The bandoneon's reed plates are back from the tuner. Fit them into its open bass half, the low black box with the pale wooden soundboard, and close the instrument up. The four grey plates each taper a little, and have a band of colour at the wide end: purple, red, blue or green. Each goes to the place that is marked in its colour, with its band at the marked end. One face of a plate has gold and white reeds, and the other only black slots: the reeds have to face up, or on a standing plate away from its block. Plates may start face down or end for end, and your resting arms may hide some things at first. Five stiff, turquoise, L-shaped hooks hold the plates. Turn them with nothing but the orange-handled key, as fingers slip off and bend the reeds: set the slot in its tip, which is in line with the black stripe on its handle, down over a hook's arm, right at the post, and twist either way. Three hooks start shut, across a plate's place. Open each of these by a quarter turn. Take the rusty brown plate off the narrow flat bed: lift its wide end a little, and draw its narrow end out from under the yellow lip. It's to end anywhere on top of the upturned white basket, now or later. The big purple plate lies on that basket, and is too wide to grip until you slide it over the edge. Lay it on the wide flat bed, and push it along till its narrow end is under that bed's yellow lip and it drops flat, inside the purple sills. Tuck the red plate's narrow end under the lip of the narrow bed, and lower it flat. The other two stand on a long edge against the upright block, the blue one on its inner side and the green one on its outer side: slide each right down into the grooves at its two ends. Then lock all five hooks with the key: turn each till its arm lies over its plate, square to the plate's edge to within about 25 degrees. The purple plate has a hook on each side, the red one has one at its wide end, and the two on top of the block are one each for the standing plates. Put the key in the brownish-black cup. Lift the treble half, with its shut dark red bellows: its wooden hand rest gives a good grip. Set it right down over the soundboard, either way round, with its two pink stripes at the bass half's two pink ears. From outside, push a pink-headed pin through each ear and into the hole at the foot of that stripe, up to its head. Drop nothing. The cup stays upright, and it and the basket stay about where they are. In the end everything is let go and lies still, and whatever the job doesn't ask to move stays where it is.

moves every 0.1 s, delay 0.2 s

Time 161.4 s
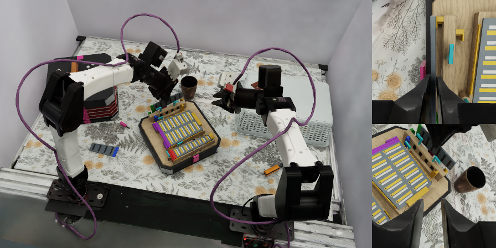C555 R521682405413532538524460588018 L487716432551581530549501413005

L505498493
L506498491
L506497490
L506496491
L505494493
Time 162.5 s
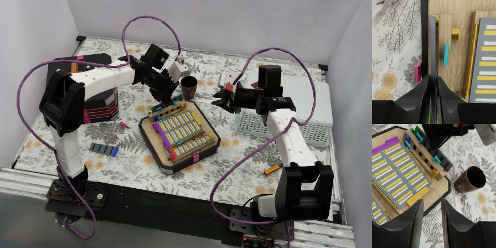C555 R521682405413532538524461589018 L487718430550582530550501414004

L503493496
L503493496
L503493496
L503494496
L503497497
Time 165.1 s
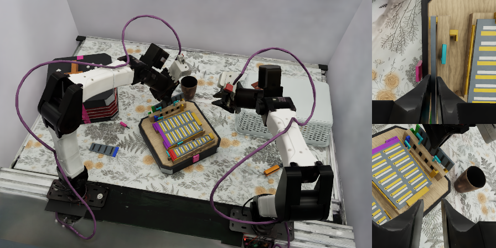C555 R521682405413532538524460589018 L487716430551581531549502413004

L487504495496500504496
L487504495496499504496
L487504495496499504496
L488504496497499504496
L489504496498499504496
L492502497499499503496
L495502498
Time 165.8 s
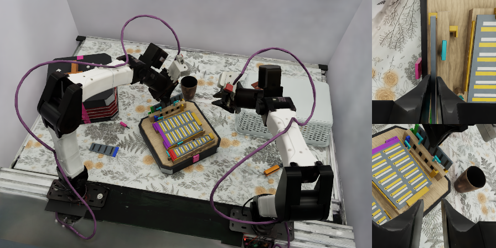C555 R521682405413532538525460589018 L486716429550582529549501413004

L496502499
L497502500
L497502500
L497502500
L497502500
L497502500
L497502500
L497502500
L497502500
L497502500
L497502500
L499503499499500502496
L500504498
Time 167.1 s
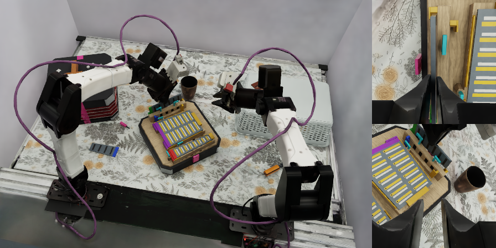C555 R521682405413532538525460589018 L485716429550582529549501413004

L500506498499501503496
L501507498498501503496
L501509499498501504496
L501511499497501504496
L502513499497501504496
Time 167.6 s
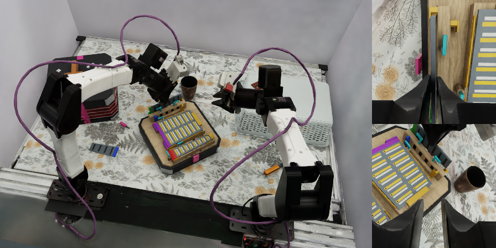C555 R521682405413532538525460589018 L485716429549582530550502413004

L502516500496501504496
L501518502496501504496
L500520503496500505496
L500520504496500505496
L501521504496500504496
L501522504496501504496
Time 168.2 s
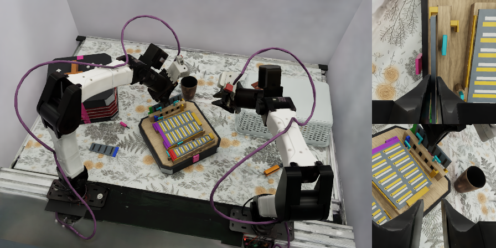C555 R521682405413532538525460589018 L485716429548583530550503413004

L501521504496501504496
L501521503497501504496
L501520503497501504496
L501519503497501504496
L501519503497501504496
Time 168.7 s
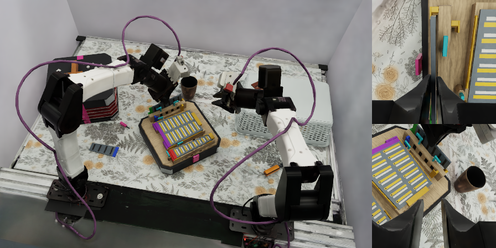C555 R521682405413532538525460589018 L485717429547583530550502413004

L500519503497501504496
L500517503497501503496
L500512503
L499505503
L499502502
L499502502
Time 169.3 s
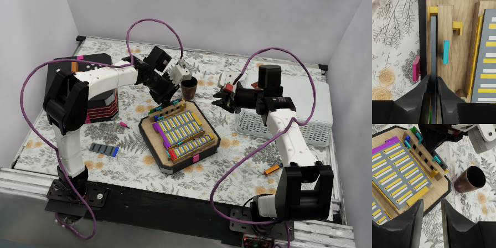C555 R521682405413532538525460589018 L486721429545585527550501413004

L499501502
L499502502
L499501502
L500501501
L500501501
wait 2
L501499500501501500514
L501498500
L501497501501500499506
L503493503503500498495
L504489504504500497500
L503484506505499497500
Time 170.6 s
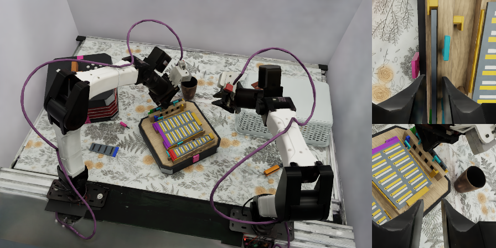C555 R521682405413532538525460589018 L485723428544586524549499413012

L502474506506499496500
L503463506507499496500
L503457507507499496500
L505453508508499495500
L506457509509499494500
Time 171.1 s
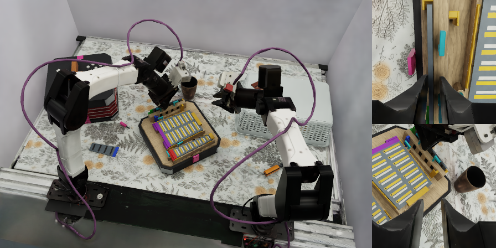C555 R521682405413532538525460589018 L484721427542588522549498413011

L509462511510500492500
L510464512510500491500
L511465512510500491500
L511465512510500491500
L511465512510500491500
L511466512510500491500
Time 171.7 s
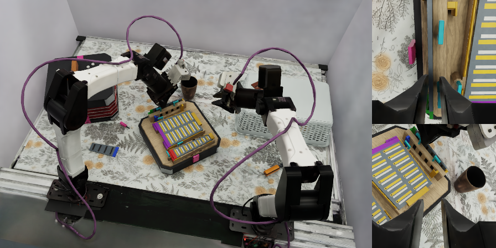C555 R521682405413532538525460589018 L482719426540589521549498413011

L511470512510500492500
L509480510507500494500
L507494507504500496500
L504504504
L502507502
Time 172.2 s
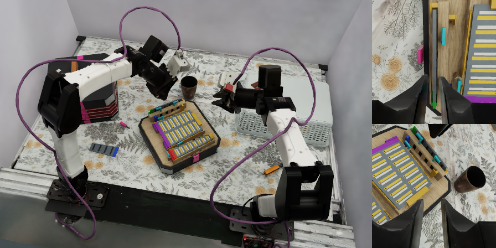C555 R521682405413532538525460589018 L485709429547584529549502413011

L501508500
L499509498
L498509497498500502500
L498510497498500502500
L498509497498500502500
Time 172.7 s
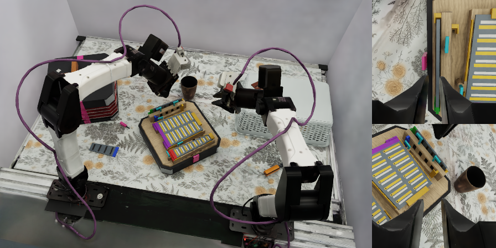C555 R521682405413532538525460589018 L486709430548582530549503413011

L499507498
L500504499
L500503500
L500503500
L500502500
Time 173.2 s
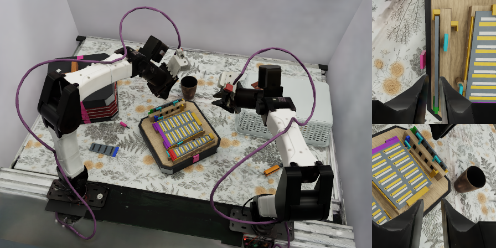C555 R521682405413532538525460589018 L485710430547583529549503413011

hold
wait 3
R496501492497499500500
R492502484494498500500
R477500475492495499510 L495494504499492498500
R465497469492492498510 L491489508498485496500
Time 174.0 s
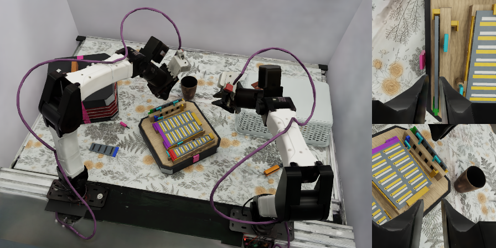C555 R521682405413532538525461589018 L485711430547583529549503413011

R444500470491488497520 L480474516499475492500
R434504478489487495514 L469459524501467489500
R429516489487491493521 L455441530505461484500
R428529498484495491512 L447425533509457481500
R430540503484502490517 L446422528510459480500
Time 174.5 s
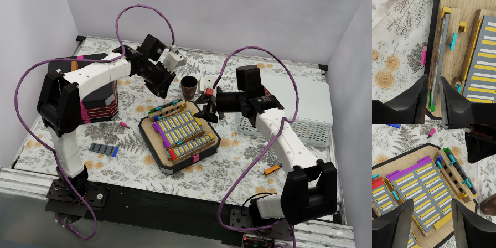C555 R497685394410541516505473596047 L478704435544581539572494431011

R431539508487506490510 L449429523510462481500
R430536511491510492511 L455441518509467483500
R430533513493513493505 L459447515508470484500
R430533511495515494500 L464452512509475486500
R430532510496516495500 L466453509510479488500
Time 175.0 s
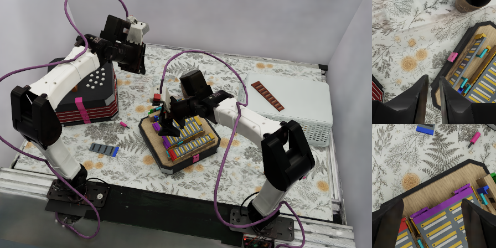C555 R471706392419558507504493600064 L462684441538568562591482464011

R431530506497514496500 L472459508510483491500
R433528504498513497500 L477465507509486492500
R440522504500510499500 L484473507507490494500
R446517504501508501500 L488478506507492496500
R453510506502507502500 L490480506507494497500
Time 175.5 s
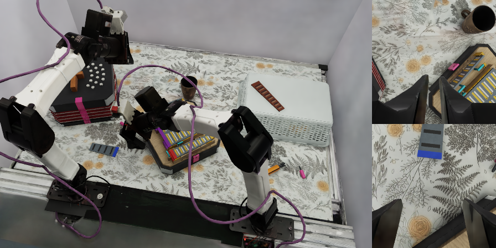C555 R448721391426566511513499599064 L456676442534563570594475476011

R456506508503507503500 L491480505507495498500
R464502508503506503500 L492480505507496498500
R470500506503505503500 L492480505507496498500
R480496504502503503500 L492481505507497498500
R486493503503502503500 L494484504506497499500
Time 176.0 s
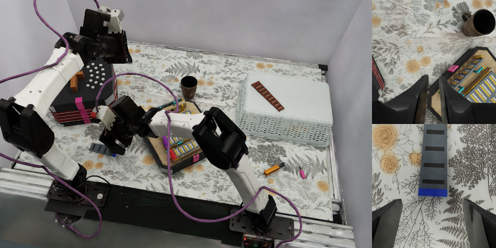C555 R435729392428568515520499598064 L455674443533561572594474479011

R490491501503501503500 L498490504504499499500
R491491500503500503500 L500496503
R490491499502500503500 L502501501
R490491499502500503500 L501503500
R491491499502500503500 L501503500
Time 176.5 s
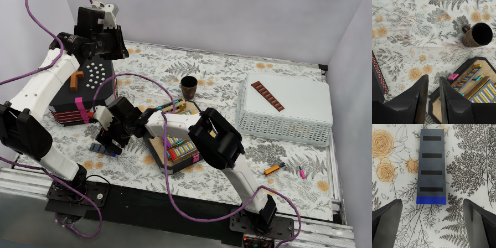C555 R434729393428568517522499598064 L453670444532557576594474480011

R493494499502500502500 L501503500
R497498500 L501503500
R499499501 L501503500
R500499502 L501503500
L501503500
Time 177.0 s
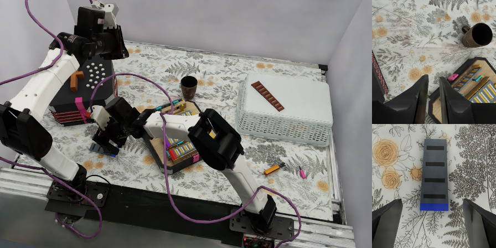C555 R432727392427566518521498598064 L453670444532557576594474480011

L501503500
L501503500
R501501500 L501503500
R501502500 L500503500
R501502500 L500503500
R501502500 L500502500
R501501500 L500502500
L500502500
R501502500
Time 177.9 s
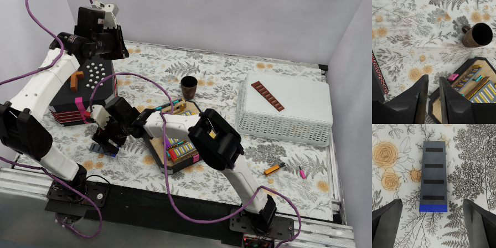C555 R432726393426565518522497598064 L453671444532557576595474480011

hold
R501501500
R502509502
R503516504
R503524503
R503528501
R505529500
R505525500
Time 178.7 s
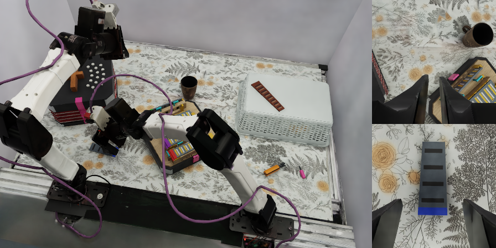C555 R431731393427565518522497598064 L453671444532557575595474480011

R504518501
R503514501
R503513501
R504515500
R505517500
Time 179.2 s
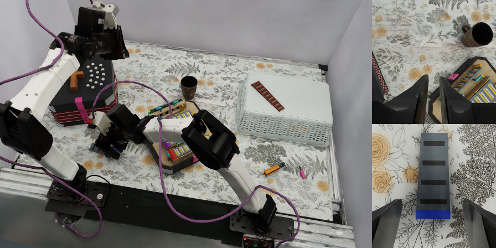C555 R431736393426565518522497598064 L453671444532557575594474480011

R506516500
R506514499
R506511499
R505509499
R505508500
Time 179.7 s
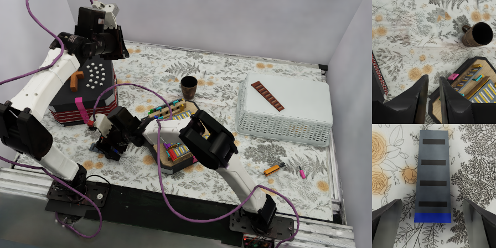C555 R431739393426565518522497598064 L453671444532558575594474480011

R506508499
R506509499
R506508499
R506507500
R504504500
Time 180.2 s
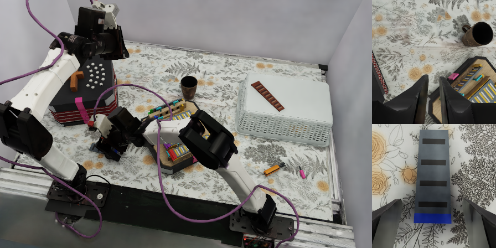C555 R431740393426565518522497598064 L453671444532558575594474480011

R502501501
hold
hold
hold
hold
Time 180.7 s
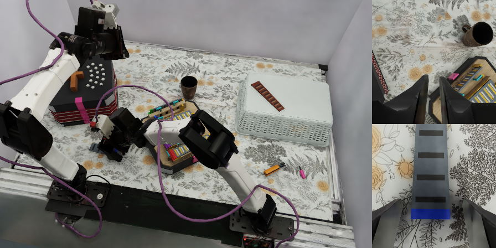C555 R432741393427566518522498598064 L453671444532558575594474480011

R499500499500500501460
R500500499500500500460
R500500499500500500460
R500500500500500500460
R500500500500500500460
R500500500500500500460
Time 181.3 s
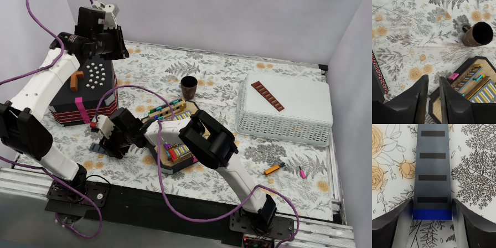C555 R432741393426565518521498598040 L453671444532558575594474480011

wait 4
R500496499
R501493499
R504480498
R507466497
R516452494
R524438492
R538435493504501497490 L504503496497500499500
R549439494507502493490 L507506493494501498500
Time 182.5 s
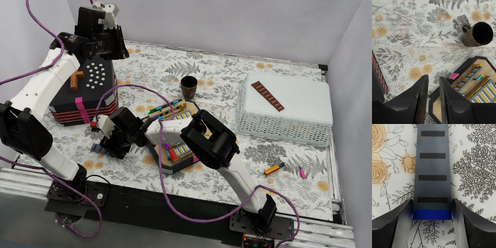C555 R436737391428568517521499598040 L453671444532558575594474480011

R568454493514501480490 L518518478481502493504
R584469493519502469490 L528528466469503488500
R596470492524500461490 L539535456458502485508
R602466491527499458490 L547538448451502484505
R600456493529496456490 L551535441446500485509
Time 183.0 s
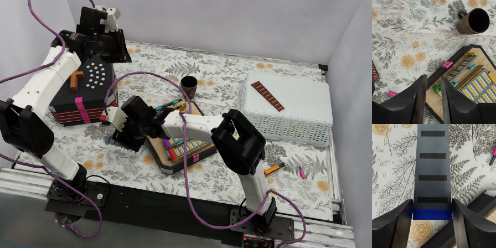C555 R461720390445578530519477595040 L459678437538572558592462486017

R596449495530493455490 L551529437442498487505
R588448501531492452490 L547521437442495490508
R584450506531492449490 L544515438442493493505
R571456509529491448490 L538509442446492496505
R558457511527491449490 L534504447450492498500
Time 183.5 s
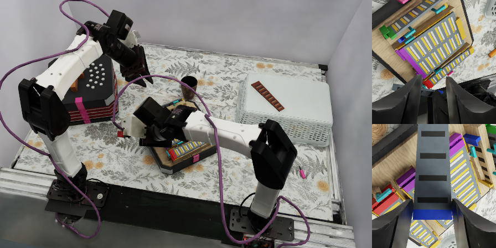C555 R486705390476582552495445583040 L475688422548586514586450512028

R542459513524491453490 L528501455457493500500
R530460514523492456490 L524498462463493502500
R518464514520493461490 L519498469470495503500
R509470513517494464490 L517498474475496503500
R504476510513495471490 L513497477479496503500
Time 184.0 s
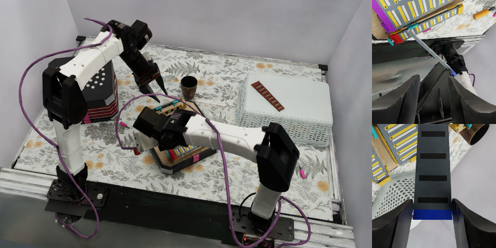C555 R498697394506570571455439565040 L485690411550584479583461539029

R501478507511496477490 L510497479481497503500
R502478505510497482490 L507496482485498502500
R502477503510498484490 L505496485488498501500
R503478502509499488490 L504497487490499501500
R504480501507500491490 L504497488492499501500
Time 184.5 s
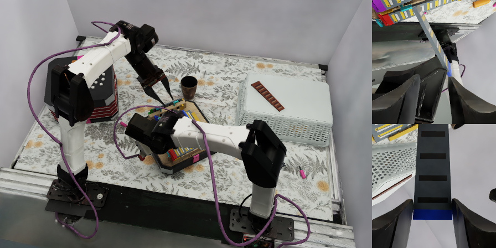C555 R497695396517561577437447556040 L488690408550581470582467547029

R504481500506500493490 L503498488492500501500
R504482500506500494490 L503498488492500502500
R504482500506500494490 L503499489493500501500
R504484500505501495490 L502499493495500501500
R503488500504501496490 L501499497
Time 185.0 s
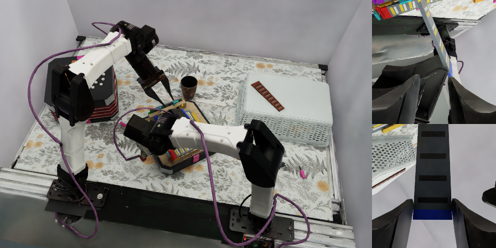C555 R497694397518559579434448554040 L489690406550580466582470548029

R503493500503501497490
R502499500
R501502499
R500503500
R500504499
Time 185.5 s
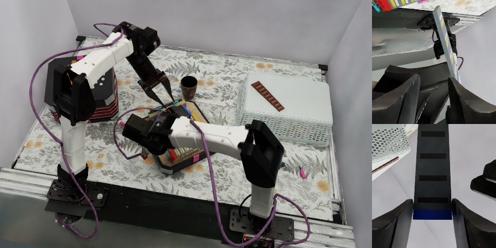C555 R498690397521554581432448552040 L489689404549579463582472550029

R500504500
R500503500
R500503500
R500503500
R500503500
R500503500
R500503500 L502500502498495502500
R500502500 L504500502495490505500
L506500504490482508500
L508500505487477510500
L509503502489480509500
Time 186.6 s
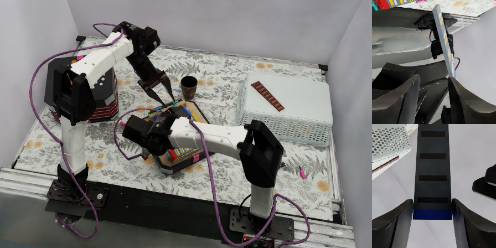C555 R498690397522554581432448552040 L490689405550579464579476556029

L508507499492486507500
L509513493495492505500
L511516490498496503500
L510516490
L509512491
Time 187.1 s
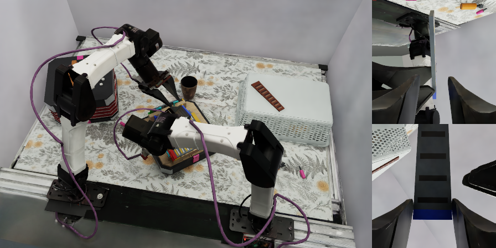C555 R498690397521554581433448552040 L494694405549578462570490570029

L506506495503498499500
L503502496503499499500
L500497497503499499500
L499494496503500499500
L498494495
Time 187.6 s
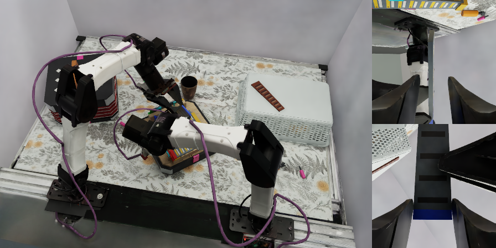C555 R498690397521554581433448552040 L497698405549578462569491571029

L497494495
L497494495
L497495495
L498496496
L499499498
L499502500
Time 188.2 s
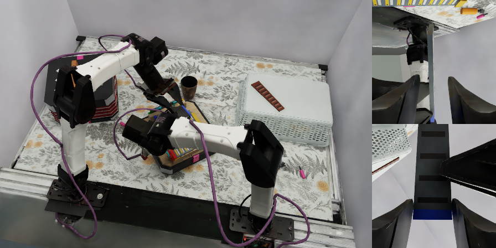C555 R498690397521555581433448553040 L497695403550578464570488571029

L499504501
L499504501
L499503501
L499503501
L500502501
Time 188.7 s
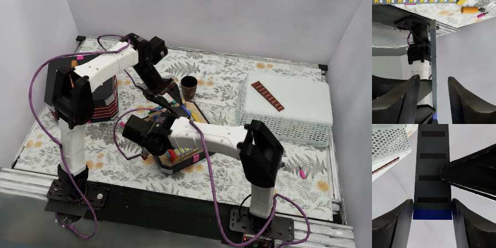C555 R498690397521555581433448553040 L496696403550579464570489571029

L500502501
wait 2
L500501501500499500470
L500501501500499500470
L500501501500500500481
hold
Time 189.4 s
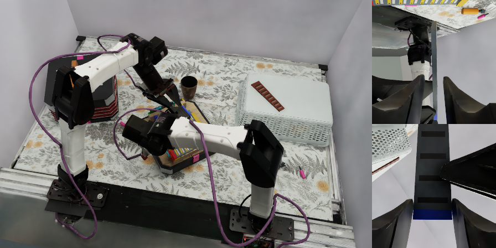C555 R498691397521555581433448553040 L497696403550579464569489571004

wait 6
R500499500500500500516
R500499500500500500516
R500499500500500500515
hold
hold
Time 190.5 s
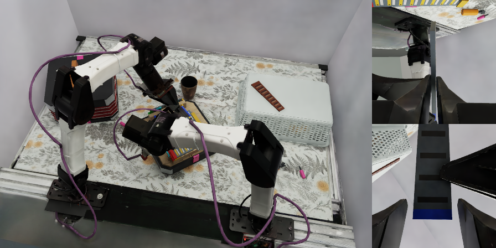C555 R498691397521555581433448553055 L496696403549579464570488571004

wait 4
R499496495
R498492489
R500485479499501500500
R500477470499502501500
R518475472497508503500
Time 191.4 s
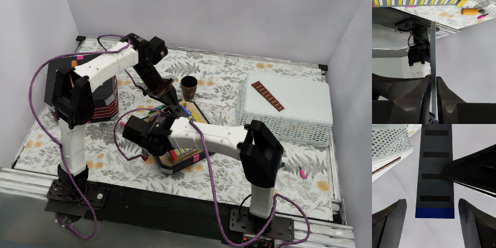C555 R498690395521555580433449553055 L496696403550579464570488570004

R537477477495514506500
R560483487493523511500
R573485491492530518500
R585487494493538525500
R589492493494544529500
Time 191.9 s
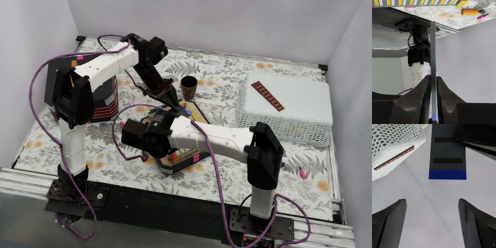C555 R508683389529560575446446565055 L497696403550579464570488571004

R583502487495546530500 L497501500508508498496
R575511482495547530500 L494503501516516496496
R564519476496547529495 L491503504527527494496
R556524472496548529495 L489503507535535493496
R549527469498549528495 L489501510541541493496
